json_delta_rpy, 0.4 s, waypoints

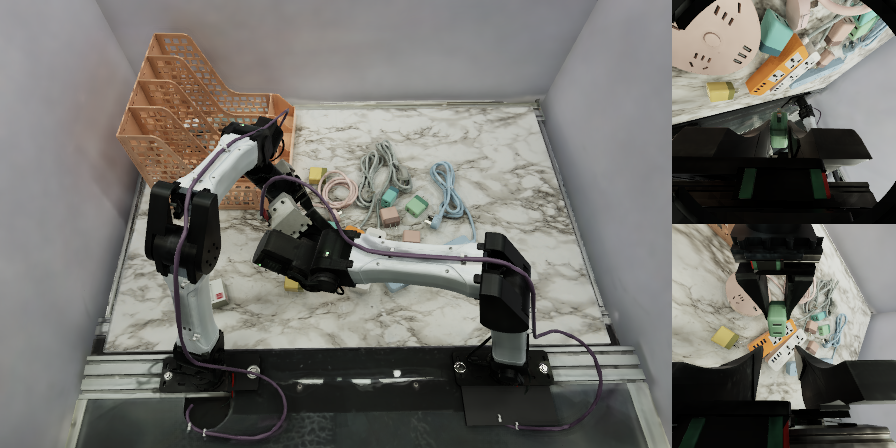R 225 68 166, 79 9 -61, 46 -75 48, 50. L 288 92 139, -21 -60 -77, 46 -76 46, 27. Camera -180 46 948, 50 -1 -87, -2 -100 0

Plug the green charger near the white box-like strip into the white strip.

{"right": {"position": {"x": 19.0, "y": 10.3, "z": -5.3}, "rotation": {"roll": 1.2, "pitch": 0.4, "yaw": -0.2}}, "left": {"grip": 0.00}}
